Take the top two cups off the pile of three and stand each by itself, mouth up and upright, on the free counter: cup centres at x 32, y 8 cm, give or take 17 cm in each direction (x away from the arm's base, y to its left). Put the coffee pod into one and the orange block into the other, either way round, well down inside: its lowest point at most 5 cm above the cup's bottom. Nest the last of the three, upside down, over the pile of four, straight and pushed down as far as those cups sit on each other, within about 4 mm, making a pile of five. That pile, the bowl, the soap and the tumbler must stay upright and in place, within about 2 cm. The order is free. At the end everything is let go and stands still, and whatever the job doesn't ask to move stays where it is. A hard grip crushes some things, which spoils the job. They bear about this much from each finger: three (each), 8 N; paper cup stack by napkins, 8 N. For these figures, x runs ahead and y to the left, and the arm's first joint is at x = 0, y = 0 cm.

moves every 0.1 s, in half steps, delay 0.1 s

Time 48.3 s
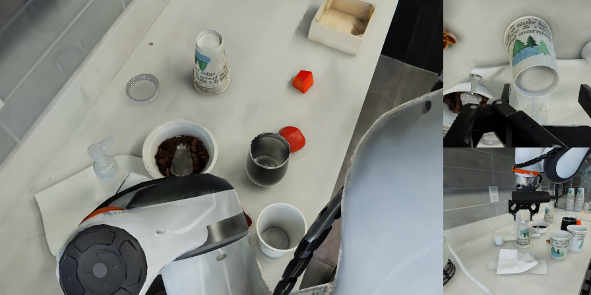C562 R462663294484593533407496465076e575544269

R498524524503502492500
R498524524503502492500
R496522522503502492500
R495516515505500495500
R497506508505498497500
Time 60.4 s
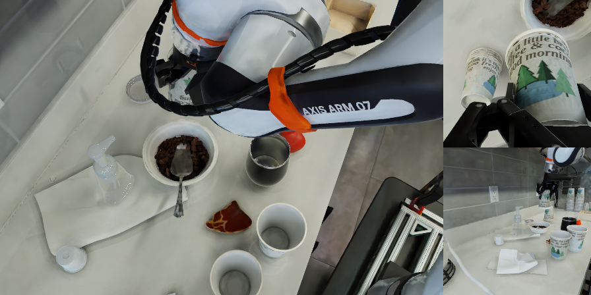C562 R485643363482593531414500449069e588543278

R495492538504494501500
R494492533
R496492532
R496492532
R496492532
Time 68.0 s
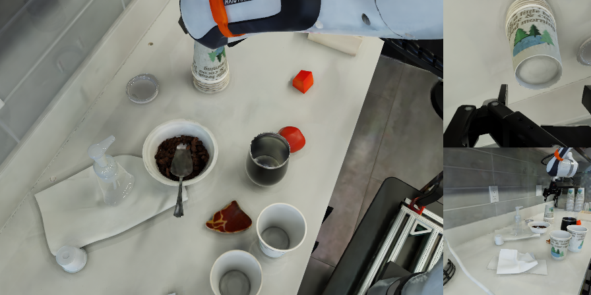C562 R492653403476592532419499442082e563550289

R507496493495504495500
R507494497497504495500
R502490500
R500490502
R498492502
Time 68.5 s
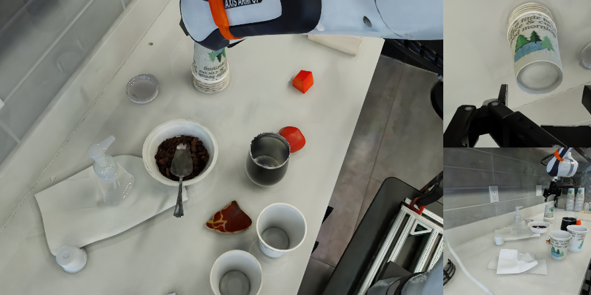C562 R493653402479593531417501444082e563549289

R500494500
hold
hold
hold
hold
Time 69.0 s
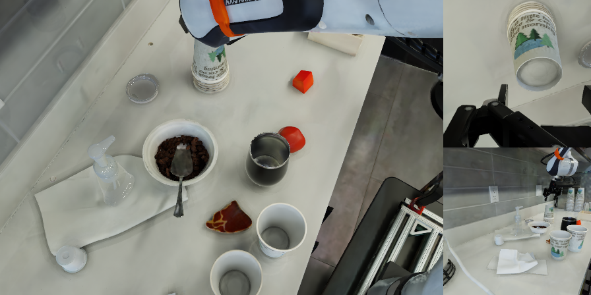C562 R493652402479593531417500444082e563549289

hold
R523502496496496497500
R548502493493494495500
R577502492489490492500
R596500489488486490500
R594500487490484490500
R595504483487484492500
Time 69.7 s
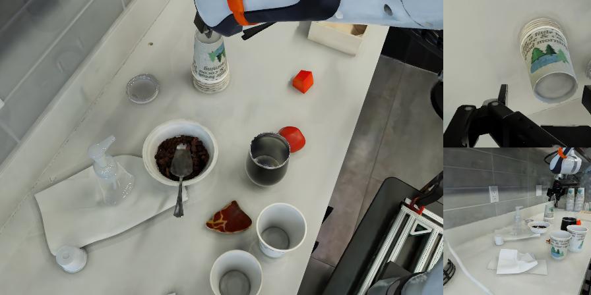C562 R504653402484596525419502442082e567548289

R595510481487482492500
R597516481486482489500
R574514485491484492500
R572520487491484492488
R572528487489484492488
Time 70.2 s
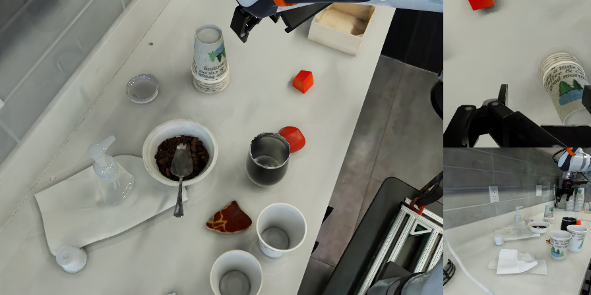C562 R520654399489598516423502436079e572547288

R583534489487482492490
R566528494491486494500
R567534498491486494500
R567544498491484492500
R574554497490484490500
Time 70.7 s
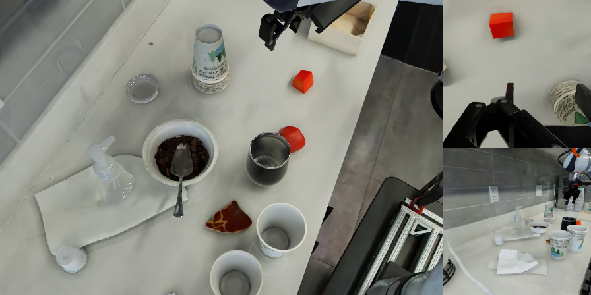C562 R533659397494599508428501431070e574547289

R557548502491486492500
R552550506491488492500
R541548508493488495500
R539548509495490495500
R535544511494490497500
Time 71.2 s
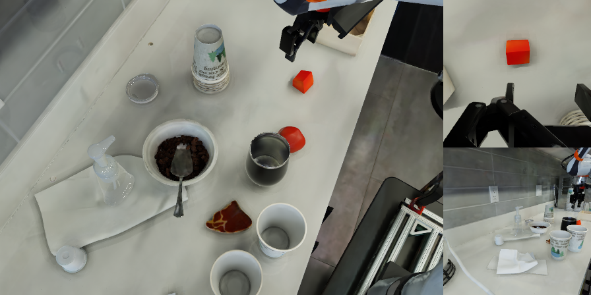C562 R544666396500600502432501427070e572548292

R524536511496492499500
R519532510498494502500
R515528509
R512526510
R512526510
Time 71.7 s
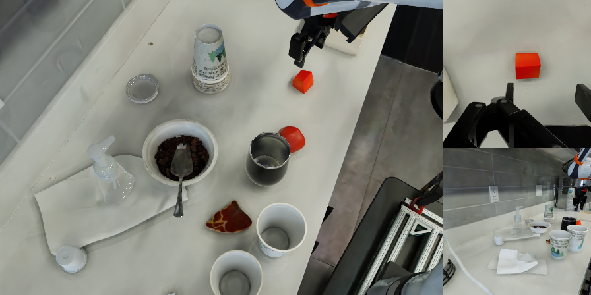C562 R548670396502600500433501426070e570549294

R512526510
R512528510
R508526512
R504522513503498505500
R501518514503498505500
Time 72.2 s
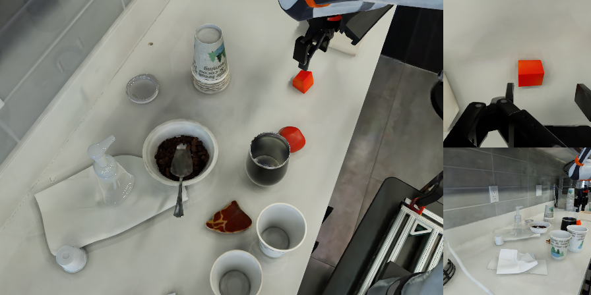C562 R551672396502600498433500425070e570549295

R499516514505498505500
R497514514505498505500
R497514514505498505500
R500514512503498505500
R500512510
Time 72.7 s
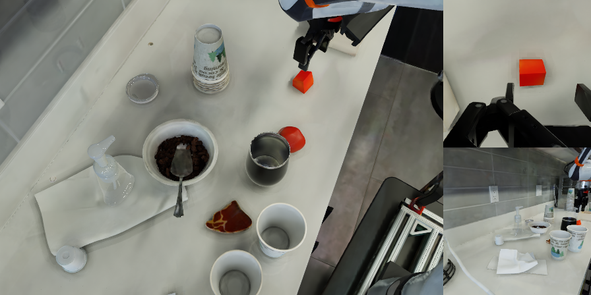C562 R551673397501600499434500425070e569550295

R499506506
R495502503
R494498501
R494496499
R498496500
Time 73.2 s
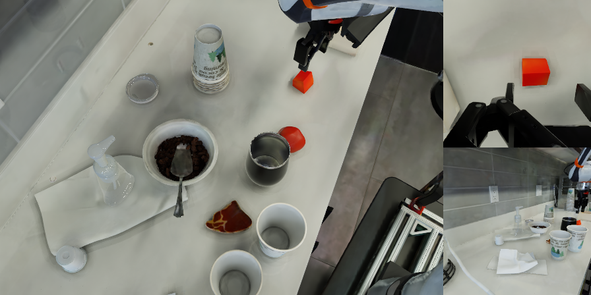C562 R551675398500600500434500425070e569550296

R500496500
R500496500
R500496500
R498496500
R498496500
R498496500
R498496500
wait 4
R500514498500500500488
R500528500500498500488
R498550502500498500491
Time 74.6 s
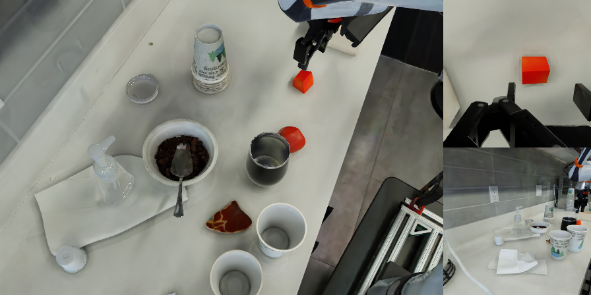C562 R550674398500600500434500425057e568551297

R501566504
R505564507
R507564507
R507558507
R506554509
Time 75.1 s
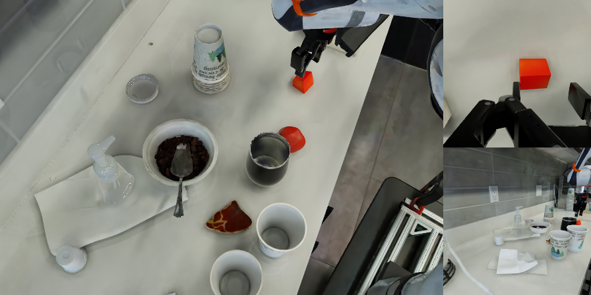C562 R549683398499600499434499425057e565553300

R507544507
R507540507
R507536507
R507534507
R507534507
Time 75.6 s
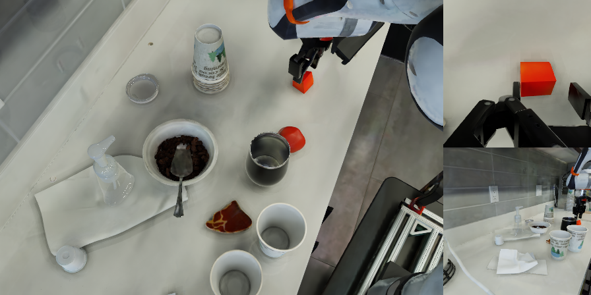C562 R549687398499600499434499425057e562555302

R507534505
R507534505
R507530505
R507524505
R507520505503496496462
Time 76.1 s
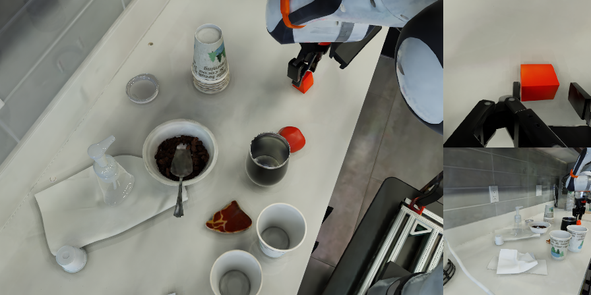C562 R549690398499600499434499425057e561556303

R507516505502496498462
R507516505502496498465
R507514505502498498476
R506512503500498498483
R506508501500498498484
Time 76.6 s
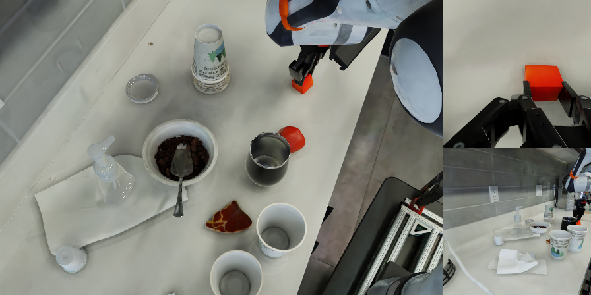C562 R549691399499600500435500424036e561556304

R504506501500500498484
R504506501
R504506501
R504506501
R504508501
R504506501
R504508501
R504508501
R504508501
R504508501
R504508501
R504508501
R504508501
R504506501
R504506501
R504506501
R504506501
R504506501
R504492501
R504478501
R504448501
R504416501
R505372497
R501336486
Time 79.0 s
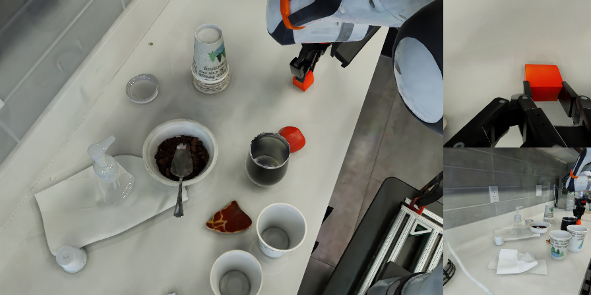C562 R550687401501600502436502423036e563554302

R498360479
R495352462495504503490
R495350448494504501490
R493346428494504499490
R489340408494504499490
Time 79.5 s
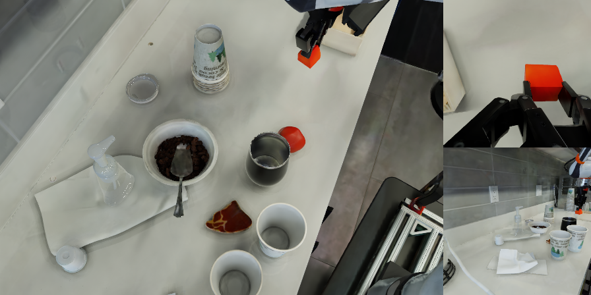C562 R548664399500600502437502423036e574548293

R495378420496504499490
R501420437496504499490
R509460453496504499490
R511484463494504497490
R510492469495504495490
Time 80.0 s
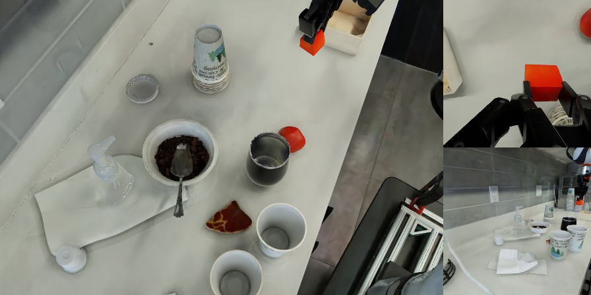C562 R546650392498600503437501423036e585544284

R509490473495504495490
R506486479496504497490
R505486485
R506488491
R505494495
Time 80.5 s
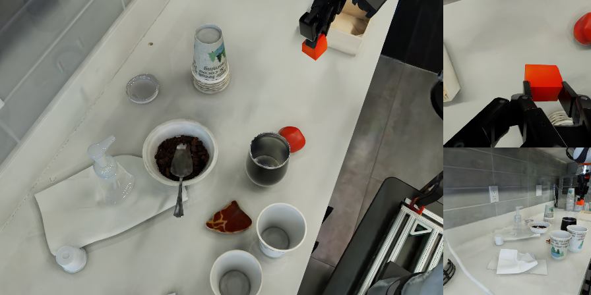C562 R547648389500600501435501424036e586544283

hold
hold
R499504504
R499504504
R499502506
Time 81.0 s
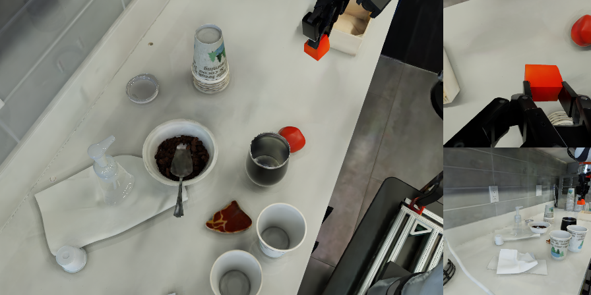C562 R548648388500600500435500424036e588544281

R499502506
R499502506
R499502506
R499502506
R499502506
R483504485498498500490e501500496
R440506428493494503490e522498478
R387510341487488506490e554496449
R353512239482482507490e597498418
R387502274487486506490e593500424
R410498227489482504490e629510410
